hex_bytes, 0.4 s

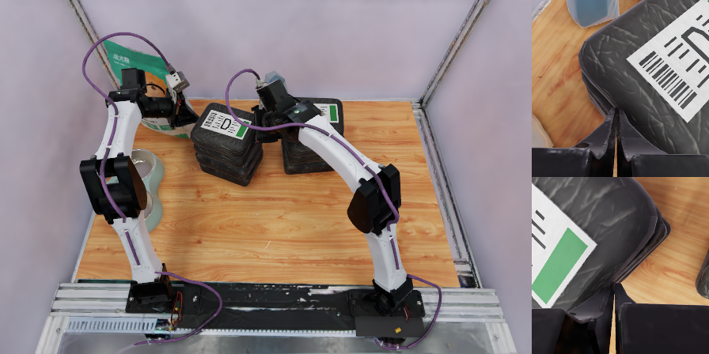R -39 754 578, -45 73 51, 89 33 31, 0. L -219 740 647, 84 41 36, 44 -11 -89, 0. Camera 947, -1 86 51, 100 1 0

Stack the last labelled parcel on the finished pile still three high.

77D82B7337EF77A7E5FFF7FC72D7338667AE836FFF
